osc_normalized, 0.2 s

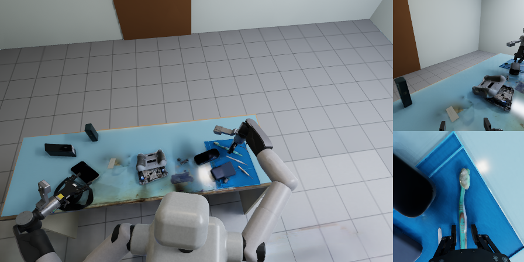R 554 -197 17, 6 16 -98, 93 -38 -1, 26. L 255 528 157, 83 -48 -27, -50 -87 1, 70. Camera -99 -23 1244, 53 2 -85, 8 -100 2

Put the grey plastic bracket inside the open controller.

[0.001, -0.001, 0.002, 0.000, 0.000, 0.000, 0.25, 0.000, 0.000, 0.000, 0.000, 0.000, 0.000, -1.00]
